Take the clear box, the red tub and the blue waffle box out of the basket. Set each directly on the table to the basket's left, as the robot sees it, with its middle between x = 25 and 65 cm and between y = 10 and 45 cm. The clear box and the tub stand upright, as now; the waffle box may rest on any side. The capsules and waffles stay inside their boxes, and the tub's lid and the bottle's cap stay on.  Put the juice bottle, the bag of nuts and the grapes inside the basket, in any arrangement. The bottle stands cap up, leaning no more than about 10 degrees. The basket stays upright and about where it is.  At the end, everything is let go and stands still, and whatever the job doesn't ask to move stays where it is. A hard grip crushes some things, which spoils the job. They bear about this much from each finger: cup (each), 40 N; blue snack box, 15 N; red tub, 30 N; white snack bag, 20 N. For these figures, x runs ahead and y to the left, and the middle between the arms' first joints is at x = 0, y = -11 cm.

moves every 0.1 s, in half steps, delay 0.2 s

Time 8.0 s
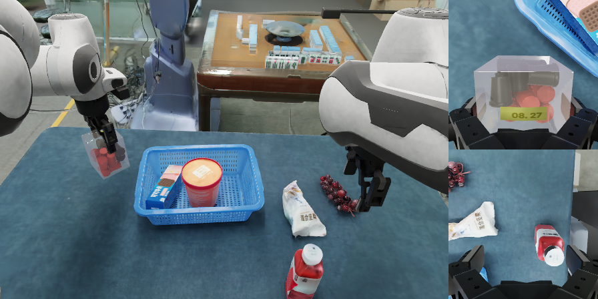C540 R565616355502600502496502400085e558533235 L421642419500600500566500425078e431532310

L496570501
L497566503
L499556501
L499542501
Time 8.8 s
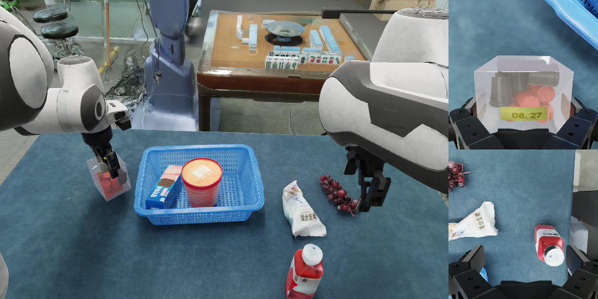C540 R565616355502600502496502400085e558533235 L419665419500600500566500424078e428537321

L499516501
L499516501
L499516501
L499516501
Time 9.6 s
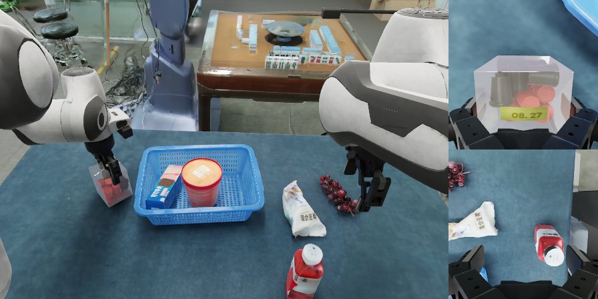C540 R565616355502600502496502400085e558533235 L419671419500600500566500424078e427540324

L497500500500500500507
L500500500500500500507
hold
hold
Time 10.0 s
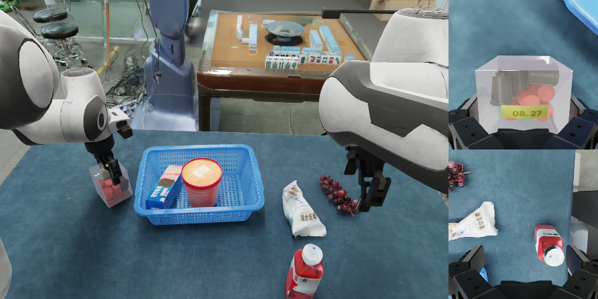C540 R565616355502600502496502400085e558533235 L419671419500600500566500425084e427540324

hold
hold
R485510514500500503460 L499476499
R469522528501502507460 L500452500
R459530541501502510460 L500428500500506497500
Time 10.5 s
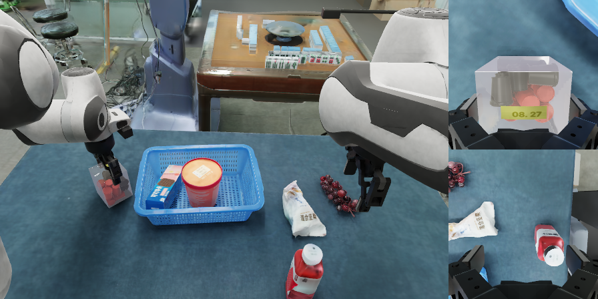C540 R565616356502600502496503400083e559532236 L419671419500600500566500424085e427539323

R460530542500502508469 L501426499502512493500
R472516531500502506478 L501450499502510493500
R467520533500504508488 L510458499503518489460
R460526539501504510500 L524458500504530483460
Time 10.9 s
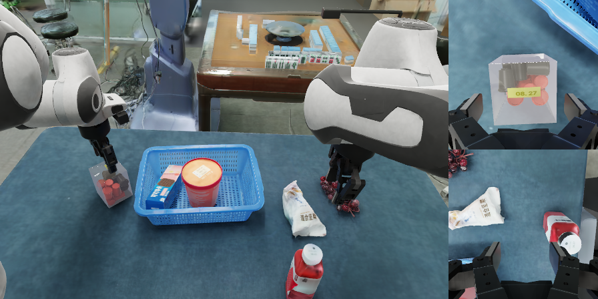C540 R557621362496600503495503400047e560529244 L419658419502600501562500421085e428535317

R453534549500502511500 L547470498504532480460
R451534550500502511500 L558488495504532483467
R454530548500504511500 L575510496504532483476
R454530545501504510500 L574510498505530482485
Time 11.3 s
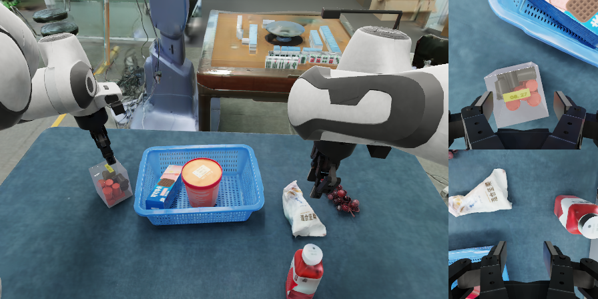C540 R549627370489599503492502400040e560527254 L425651419512599502544496410060e429533313

R453532546501502510500 L567506499506528483494
R451532547501502510500 L568506497506530483500
R454532548500502511500 L571508497504530483500
R454532548501502513500 L569508499504530483500
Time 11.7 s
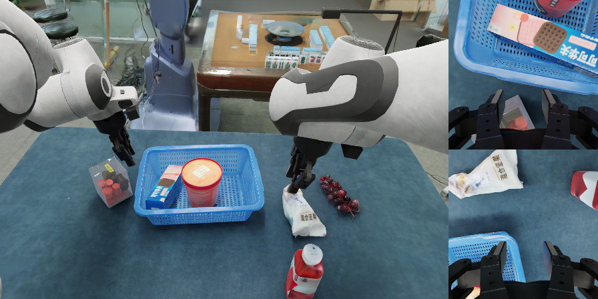C540 R540633379482598504490502401040e560525267 L440652418523597501522495403040e430533314

R454532548501502513500 L569506499504530483500
R454532548501504510500 L569506499505530482500
R451532547501502510500 L569506499505530482500
R451532547501502513500 L569506499505530482500
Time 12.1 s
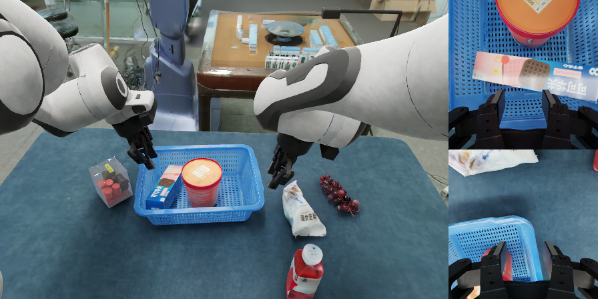C540 R531640388474597505488501401040e558525280 L455654417534594497499497400040e431534316

R453532546501502513500 L541502500502516490500
R455532549500502511500 L511500503
R454528545501502510500 L493498504
R462524538500502508500
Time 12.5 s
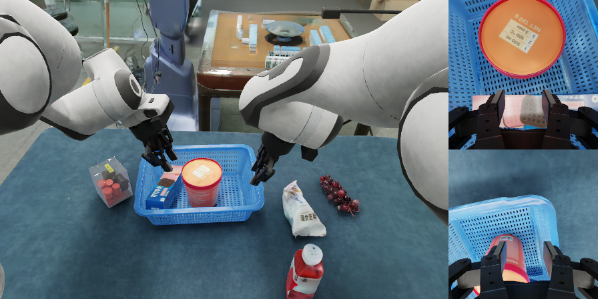C540 R521647397467594505486501401040e556528292 L466655416541591493483500401040e431536319

R473518530501502507500
R485510516
R487510515
R485510514500500503500
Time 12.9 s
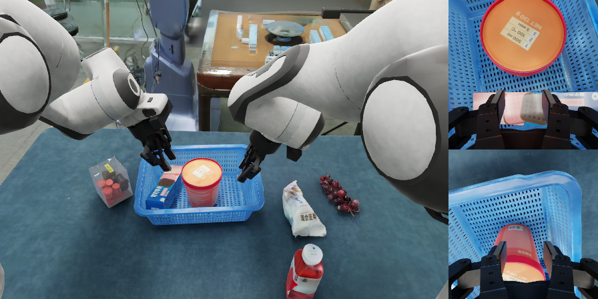C540 R514651404462592506484500401040e554531301 L465655416541591493484500401040e431536319

R484512518501502504500
R487512515
R491508511500500503500
R488504511
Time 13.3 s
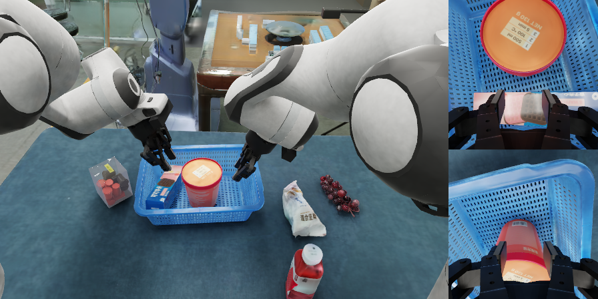C540 R512653406460592507484500401040e553532304 L465654416541591493484500401040e431536319

R488506514500500503500
R490508512
R493506507
R496504504
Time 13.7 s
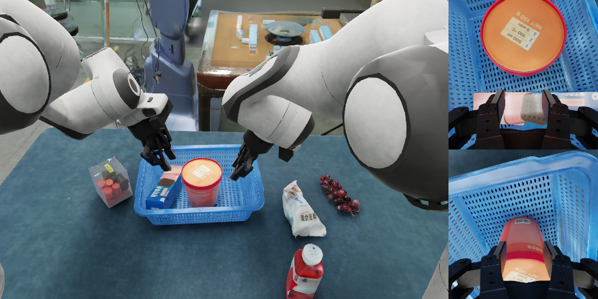C540 R510654408459591506483500401040e552534306 L465654416541591493484500401040e431536319

hold
hold
R490518504500500503500 L507520499
R481538506 L517538498
R476556509 L524556497
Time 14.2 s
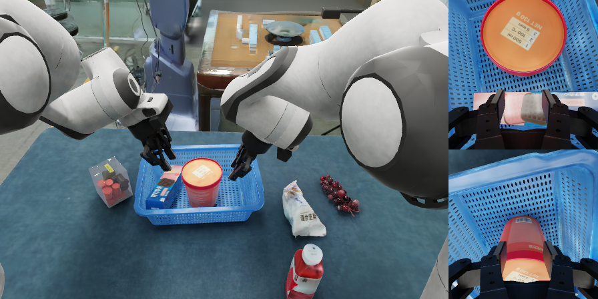C540 R509655408459591507483500401040e552534308 L465655416541591493483500401040e431536319

R474556510 L524556497
R476544509 L520546498
R480540508 L518538499
R484530506 L517528498
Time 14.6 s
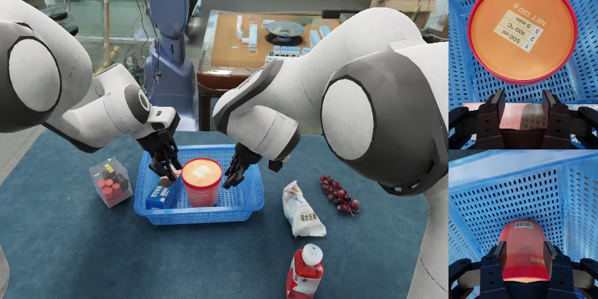C540 R505665409458591506483499401040e550538314 L469665415541591492483499401040e431539324

R486522505 L517520498
R483508505 L516508499
R483502505 L516502499
R490500504 L510498499
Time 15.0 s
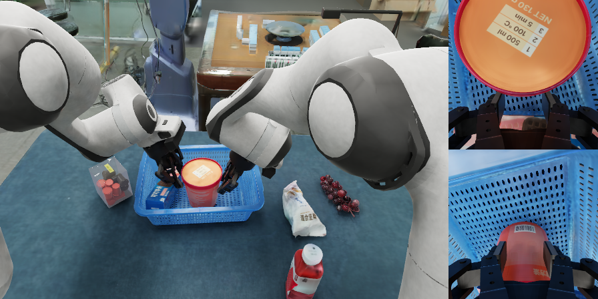C540 R501671410458591506484499401040e548541318 L473671415541591492483500401040e431542327

R490500501 L511498498
R490500501 L510498496
R490500501 L510498496
R490482501 L510480496
R492462500 L513460496
R493442498 L512440495
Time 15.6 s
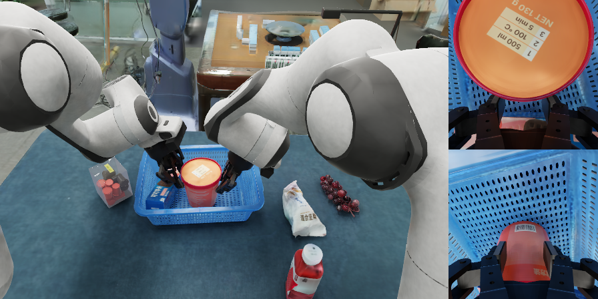C540 R501671411458591507483500401040e548541318 L473671415541591493483500401040e432541327

R493436495 L513438493
R492464497 L513466493
R494490497 L512490495
R501508499 L506504497
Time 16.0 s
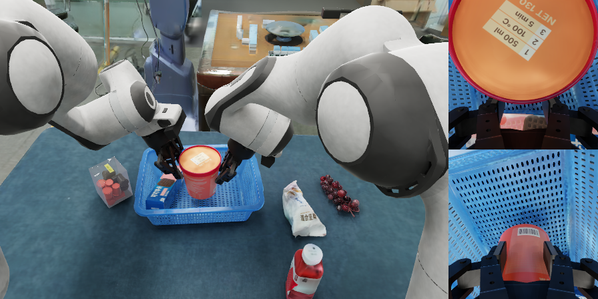C540 R500660411458590507483500401040e549538314 L473661415541591493483500401040e433538322

R504504502
L506498500
L507498499
L507498499
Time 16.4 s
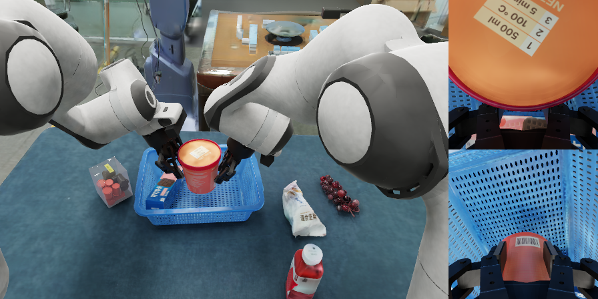C540 R500660411458591507483499401040e549538313 L473660415541591493483500401040e433538322

L504498499
L504498499
L504498499
L504498499
L504498499
L504498499
L504498499
R496476498 L504476499
R496454498 L504452499
R488424492 L496422493
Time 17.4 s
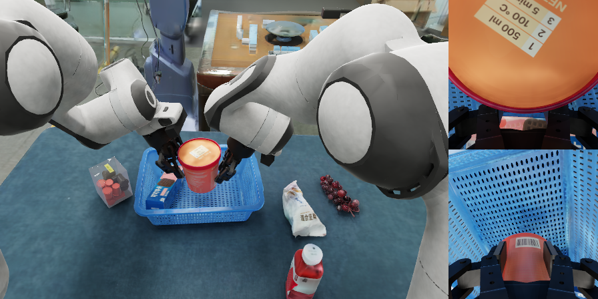C540 R500660411458591507483500401040e549537312 L474660415541591493483500401040e433537321

R479416486 L488414487
R460440477 L470438476
R448468469 L457464468
R436496463 L448492464
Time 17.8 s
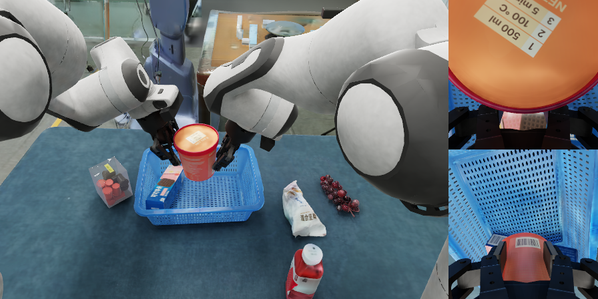C540 R498645409458590507484500401040e550533305 L471645414541591493483500401040e434533313

R435502465 L448498464
R438500465 L448496464
R438502465 L449496462
R438502465 L448496464
